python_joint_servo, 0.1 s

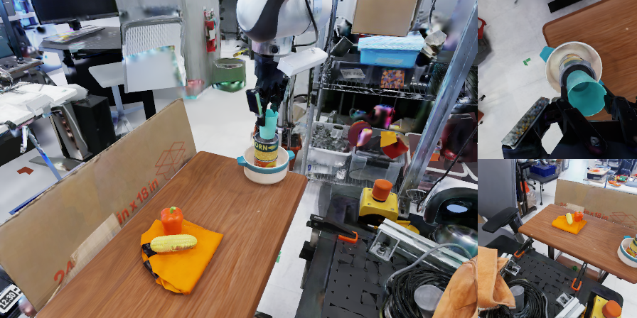R joints -7 20 -21 -115 10 135 -17, 537 -273 170, 0 0 -100, 29 96 0, 49. Camera 290 406 531, 36 -75 -56, -90 -44 0
arm.servo_j([-0.122, 0.358, -0.365, -2.009, 0.178, 2.358, -0.300])
arm.gripper.move(0.049)

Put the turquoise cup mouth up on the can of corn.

arm.servo_j([-0.120, 0.350, -0.366, -2.014, 0.170, 2.357, -0.296])
arm.gripper.move(0.030)
